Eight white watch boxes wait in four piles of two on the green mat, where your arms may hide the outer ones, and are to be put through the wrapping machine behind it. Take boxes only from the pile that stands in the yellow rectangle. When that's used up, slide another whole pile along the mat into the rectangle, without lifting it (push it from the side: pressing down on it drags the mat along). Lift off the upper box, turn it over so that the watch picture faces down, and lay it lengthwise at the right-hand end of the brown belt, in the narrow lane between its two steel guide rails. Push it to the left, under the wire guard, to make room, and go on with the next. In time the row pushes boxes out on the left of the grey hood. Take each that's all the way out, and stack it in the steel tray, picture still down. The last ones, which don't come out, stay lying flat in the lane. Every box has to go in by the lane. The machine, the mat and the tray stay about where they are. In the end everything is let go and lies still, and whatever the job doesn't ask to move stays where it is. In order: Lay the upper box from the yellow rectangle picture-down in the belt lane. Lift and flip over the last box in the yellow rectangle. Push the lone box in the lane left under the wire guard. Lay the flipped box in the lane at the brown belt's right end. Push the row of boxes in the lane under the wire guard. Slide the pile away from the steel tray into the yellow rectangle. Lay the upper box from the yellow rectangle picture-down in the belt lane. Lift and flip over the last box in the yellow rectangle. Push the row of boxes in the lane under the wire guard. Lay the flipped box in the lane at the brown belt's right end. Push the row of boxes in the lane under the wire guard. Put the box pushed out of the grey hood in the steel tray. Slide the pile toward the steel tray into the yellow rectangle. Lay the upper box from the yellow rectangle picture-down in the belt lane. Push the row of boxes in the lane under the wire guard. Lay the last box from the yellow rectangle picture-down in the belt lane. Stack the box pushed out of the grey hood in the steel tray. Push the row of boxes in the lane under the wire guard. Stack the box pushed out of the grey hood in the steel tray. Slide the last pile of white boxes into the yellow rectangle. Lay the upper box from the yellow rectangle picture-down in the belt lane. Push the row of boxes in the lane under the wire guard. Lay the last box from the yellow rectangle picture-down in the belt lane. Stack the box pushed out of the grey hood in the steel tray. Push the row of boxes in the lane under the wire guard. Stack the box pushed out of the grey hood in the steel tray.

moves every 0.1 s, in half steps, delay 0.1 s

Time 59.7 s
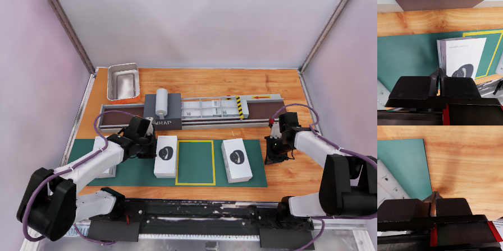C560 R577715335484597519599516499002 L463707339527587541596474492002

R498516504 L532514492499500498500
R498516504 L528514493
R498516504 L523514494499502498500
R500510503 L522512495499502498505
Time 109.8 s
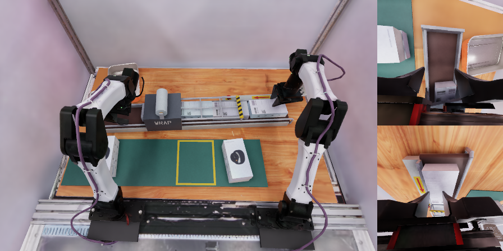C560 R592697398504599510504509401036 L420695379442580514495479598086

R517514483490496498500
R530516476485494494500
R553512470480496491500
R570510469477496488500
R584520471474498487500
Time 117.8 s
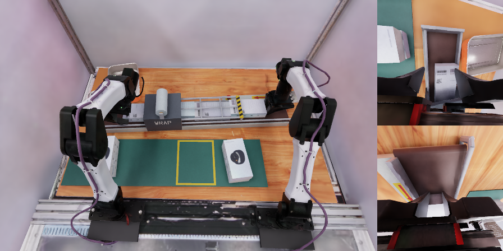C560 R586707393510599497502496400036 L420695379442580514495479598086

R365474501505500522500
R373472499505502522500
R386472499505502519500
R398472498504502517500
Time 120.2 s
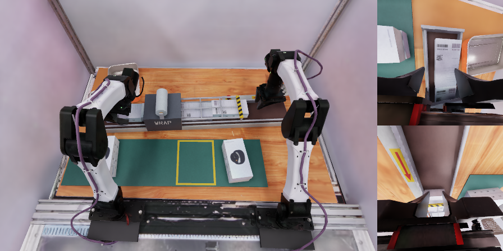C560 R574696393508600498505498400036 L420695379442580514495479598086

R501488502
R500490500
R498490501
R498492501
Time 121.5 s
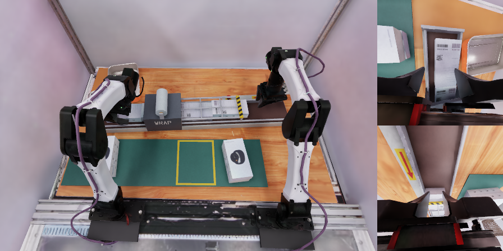C560 R574693394509600500505500400036 L420695379442580514495479598086

R500508500
R500508500
R500508500
R500508500
R494506502503492500500 L506502508
R488504504508484501500 L514504514502500499500
R486502496513472500500 L518510522
R490492490521464501500 L520516528
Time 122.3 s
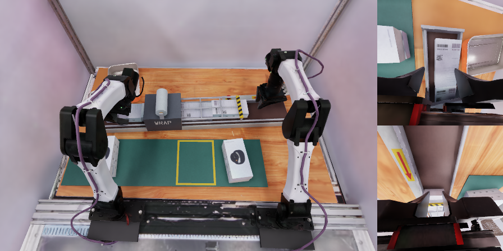C560 R574696393509600499508499400036 L420695380442580515495479598086

R488480479526454500500 L523522535500500500500
R486476473526448500500 L527528537497502500500
R481480469526444500500 L529526536
R476488468526440500500 L528524534
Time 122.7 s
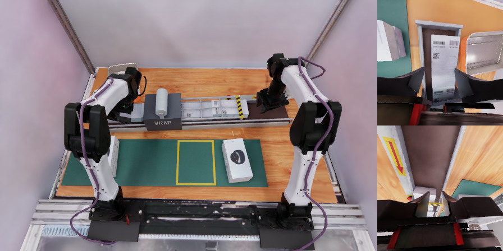C560 R574694386509599507525505403036 L422697383442580515495479598086

R474494462524440501500 L520516525
R473492463524438501500 L517512517
R471490464524438504500 L512508511
R470490465525436506500 L510508510
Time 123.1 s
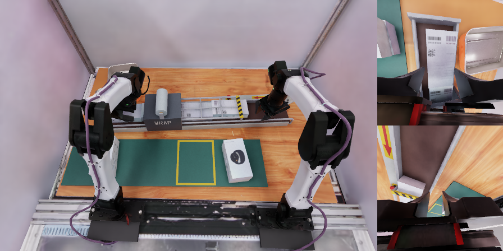C560 R573694376507598517549511414036 L424699386442580515496479598086

R469492461524436504470 L510508510
R467492460522436505470 L510508510
R466492461524436504479 L509508508
R466492461523436507500 L505506503
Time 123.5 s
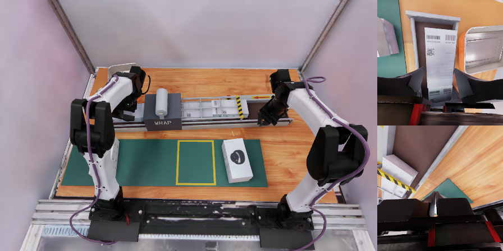C560 R570693367501597526570518431003 L425699386442580514496479598086

R466494458522436505500
R468494457522436505500
R465494456522436505500 L498502501494502499500
R466494455522434505500 L497506500489504499500
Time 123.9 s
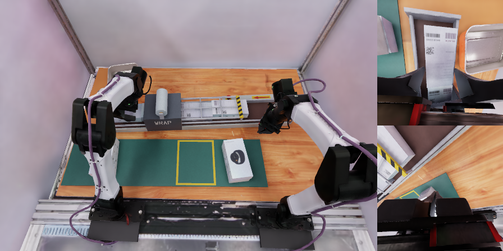C560 R568692358493594532585523453002 L425700387442580514495480598086

R467496452521434506500 L497508497482504497500
R469496448519434505500 L498512488476504496500
R470498444517436505500 L497514484468504495500
R469498443517436505500 L498514481463504496500
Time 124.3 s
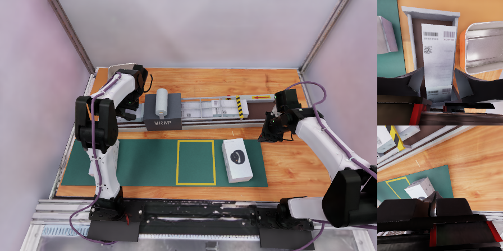C560 R566691348484592536595525479002 L426700388443581510496485599086

R471500441515440503500 L497520484461504496500
R472502440514442504500 L496526488461502496500
R474502449511452504500 L494524492472502497481
R476502460507460505500 L492524496481500495481
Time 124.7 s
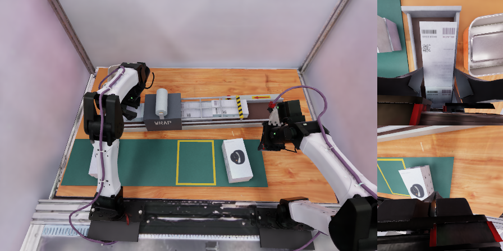C560 R565690339475589538597525505002 L427701389443582498497500600084

R478504476502472506500 L491524495490500498485
R480508488499480506500 L490522500496500498489
R482508494498486507500 L490524500499498498489
R483506495498488507500 L490524500499498498489
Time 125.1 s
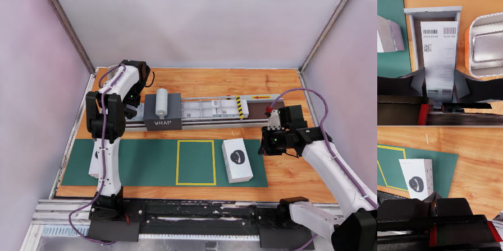C560 R564690335472588538596524516002 L427701388443582495497504600079

R483504498498490507500 L490506498
R483504498498490507500 L490490498500500497490
R486504498498492507500 L488474492
R489506499498494504500 L489460486
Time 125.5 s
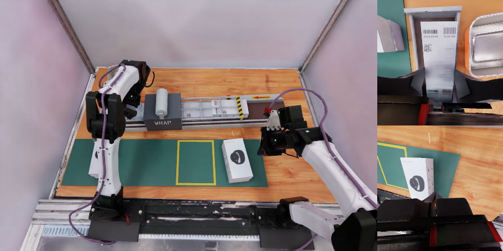C560 R563690335469587538595525519002 L427701388443582495497504600079

R493506501 L486440480499500498490
R497504503 L486420476497502500490
R499502506 L482402481500508500490
R501498507 L479394486503512500490
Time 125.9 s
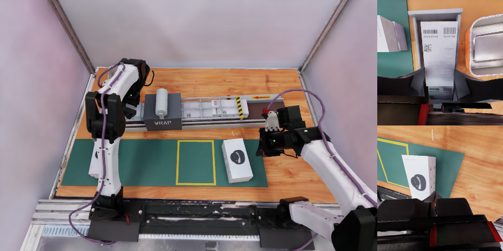C560 R562691334467588535594527520002 L427698387443582494497505600079

R502498506 L477400513509526498490
R501498504 L475408539514536499490
L473436550512548498490
L476458556509556498490
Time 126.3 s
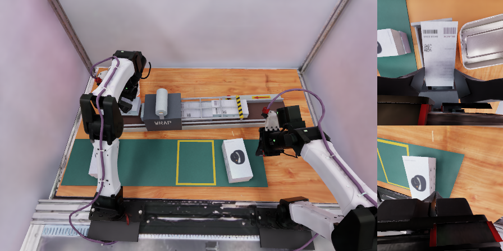C560 R562691335467587536594527521002 L426689390444583501507504600079

L476468563507562499490
L477472570510564500490
L477472573510566500490
L477474577511566501490
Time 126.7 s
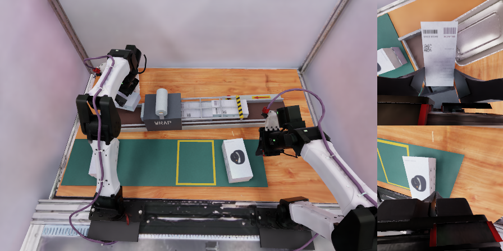C560 R562691335467587536594527521002 L423689398448584515533504594079

L477462586517566502490
L479458592520566502490
L478458590520568502490
L479460589520568502490
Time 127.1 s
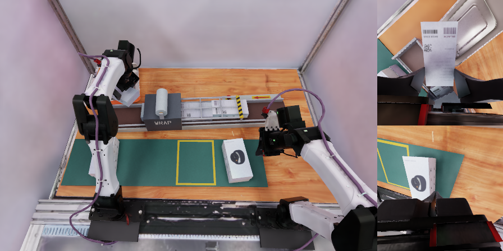C560 R562691335467587536594527521002 L421688406456585529558502581079

L480460590520568502490
L482464592520568502490
L483476583515566503490
L482488573508566504490
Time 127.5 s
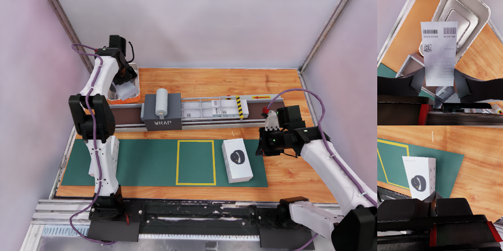C560 R562691335467587536594527521002 L419686415467585542579500562079

L482494566507564505490
L480494568508562504490
L482496558508554504490
L481496553510544502490
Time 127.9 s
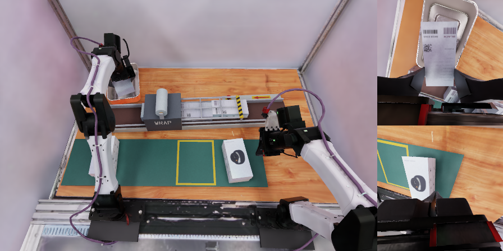C560 R562691335467587536594527521002 L417689422479586547592501539079

L485496545511536501490
L489492540511530501490
L488490536513522500490
L488486536516518500490
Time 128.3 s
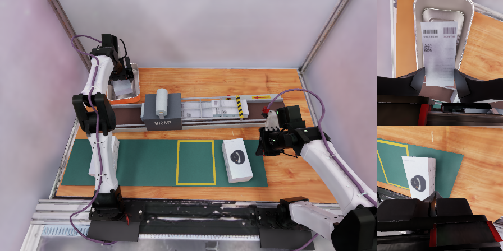C560 R562691335467587536594527521002 L415693426485587548597502526079

L486486534516514500490
L483488537516512500490
L485490538516510500490
L485486538517508499490
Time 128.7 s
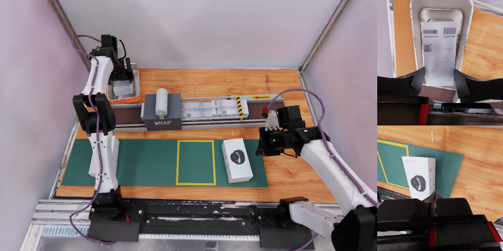C560 R562691335467587536594527521002 L415695426488587548598502521079

L486478534517508499490
L489468534520508499490
L489466534520506499490
L489466534520506499490
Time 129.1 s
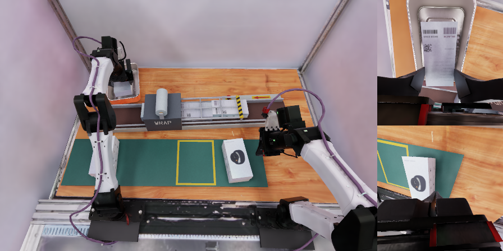C560 R562691335467587536594527521002 L414697427489588547598502520079

L490468532518504501490
L491470528517504502490
L496474521514502502490
L501478514508502501490
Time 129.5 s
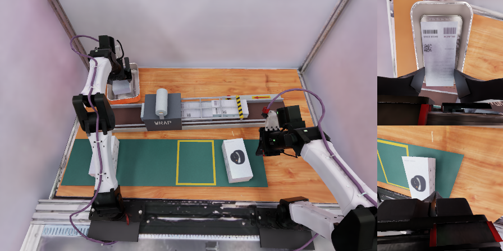C560 R562691335467587536594527520002 L413696430490585551598501518079

L504482505
L503486500
L503492495
L503494495
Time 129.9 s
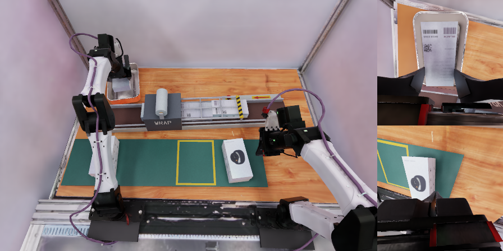C560 R562691335467587536594527520002 L413694432490583555598500517079

L502496493
L502496493
L501498494
L501498494
L500496497
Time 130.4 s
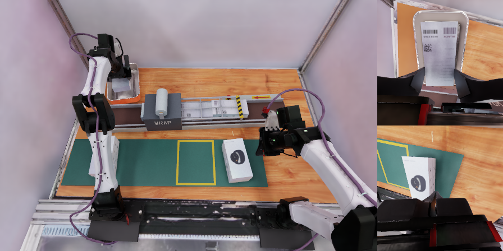C560 R562691335467587536594527520002 L413694431490584554598501517079

hold
hold
hold
hold
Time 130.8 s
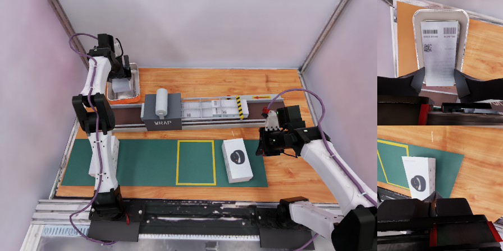C560 R562691335467587536594527520002 L413694431490584554598501517079

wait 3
L503494503506500501490
L506490508508500501490
L505506509510502502490
L503522513511502501490
L503552507506502501490
L503570503
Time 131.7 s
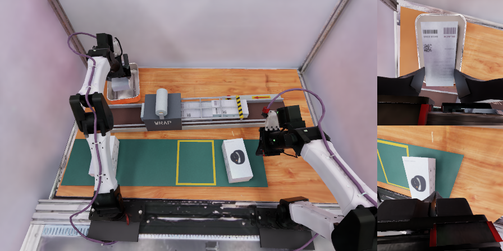C560 R562691335467587536594527520002 L413692431490582557598500518079

L504582499497502500490
L505584496497502500490
L504562499
L503550500500502500490
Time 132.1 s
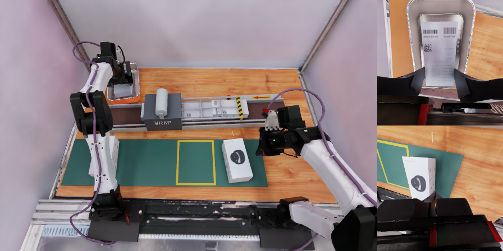C560 R562691335467587536594527520002 L413702429490583554598500518079

L503536500
L504526502500502500490
L504520502500502500514
L504516499497502500507
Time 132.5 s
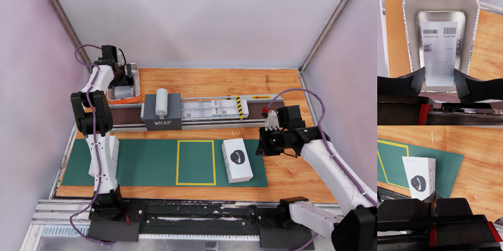C560 R562691335467587536594527520002 L413705429490583555598500518079

L504516499497502500507
L503518497
L505512483494502499500
L507508471492502499500
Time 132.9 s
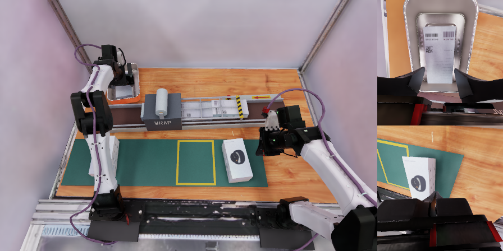C560 R562691335467587536594527520002 L413704430490582556598500518085

L513492459489502499500
L516486446489502499500
L522490431483502498500
L529500418480504498500
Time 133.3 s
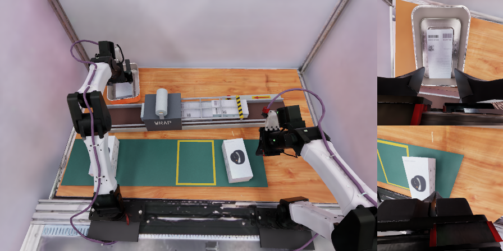C560 R562691335467587536594527520002 L413696428490581558598500518085

L537510406476504499500
L542520396473504499500
L545524390472504497500
L543526388472504497500
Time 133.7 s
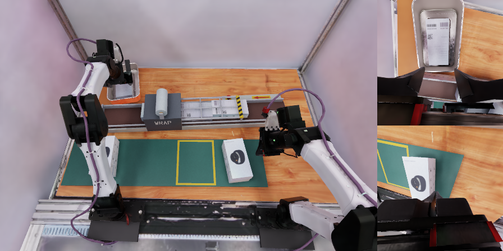C560 R562691335467587536594527520002 L417689418491582556599500515085

L531534414475502497500
L529534415473500499500
L531534411473500499500
L526546417470500498500
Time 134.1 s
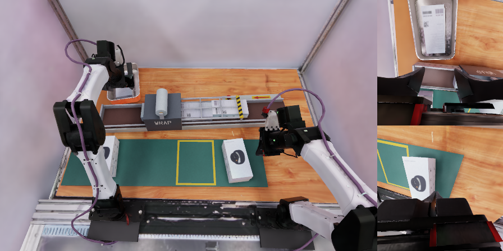C560 R562691335467587536594527520002 L422684408493584554599500513085

L530538409472500500500
L528528408473500499500
L533530391469500499500
L535524384469502499500
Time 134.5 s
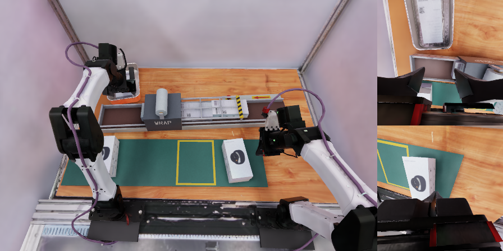C560 R562691335467587536594527520002 L426682398494586550599500512085

L535524390472502500500
L531530392472502500500
L532540397470502501460
L532546400471502503460
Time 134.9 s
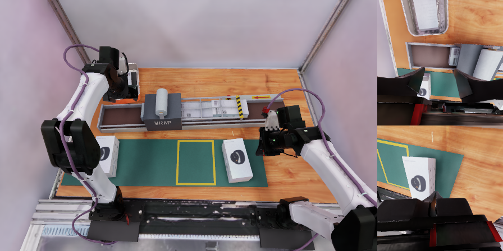C560 R562691335467587536594527520002 L431676386496588548600500509080

L533556401471504503460
L532562402473504501460
L529570402473502501463
L529578402471500503479
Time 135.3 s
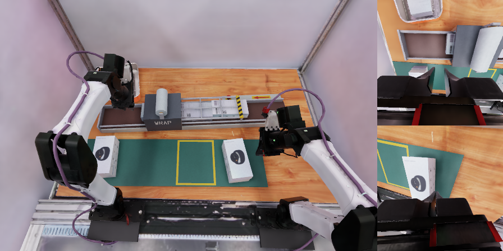C560 R562691335467587536594527520002 L437676375498589545600499505017

L531588401471500503500
L531590401473500504500
L528592401473500504500
L527588403475498504500
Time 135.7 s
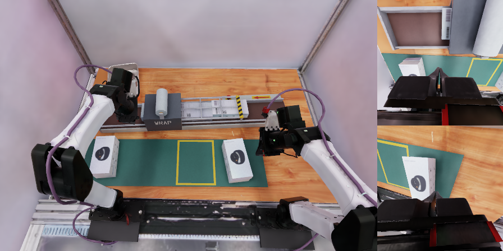C560 R562691335467587536594527520002 L442683362500592538600499503003

L526584407477498503500
L526584407477498506500
L527582409478498505500
L527580409478496505500
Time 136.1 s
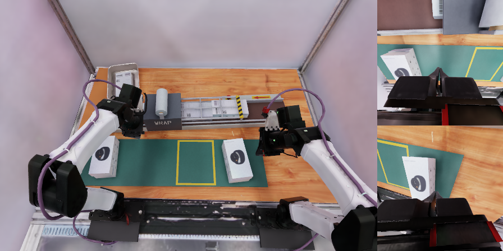C560 R562691335467587536594527520002 L447690350501594534600499500003

L525578413481496505500
L521574421483496504500
L513566436484496505500
L507566448487496506500
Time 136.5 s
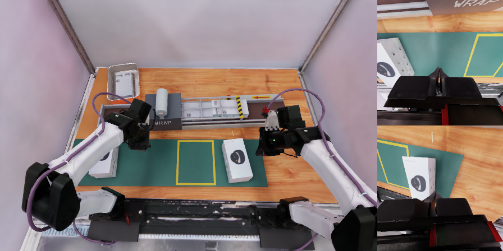C560 R562691335467587536594527520002 L453695339503595531600497498003

L502564458488498507500
L501566460488498507500
L497560464486498508500
L492556468486498508500
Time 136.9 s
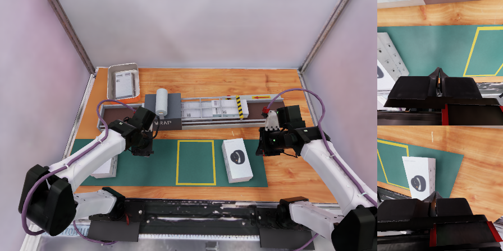C560 R562691335467587536594527520002 L456699336505595532600496497003

L485556469485498510500
L482558465483498511500
L481558464482500512500
L481558461482500512500
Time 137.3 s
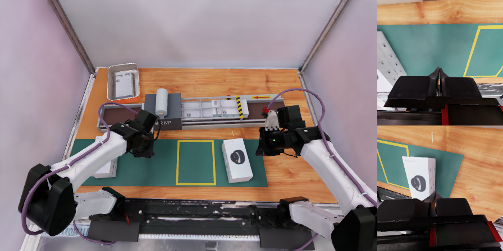C560 R562691335467587536594527520002 L457702335505595532600495498003

L483554463482500512500
L481552464482500512500
L484548467482500512500
L482546468482498512500
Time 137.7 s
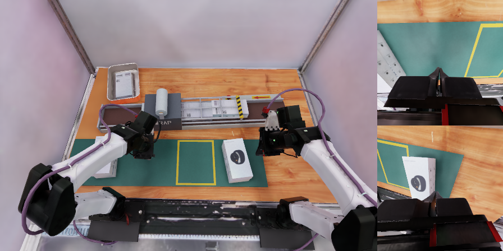C560 R562691335467587536594527520002 L457703335505595532600495497003

L481546467482498512500
L482546465482498512500
L482542468483500511500
L488526479489500509500
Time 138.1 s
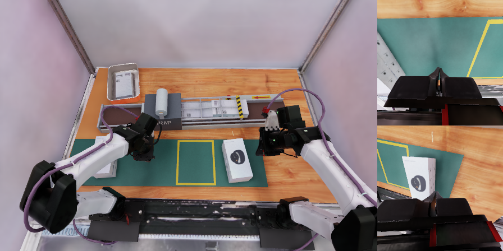C560 R562691335467587536594527520002 L455706332503596527600498498003

L494510492495500504500
hold
hold
hold
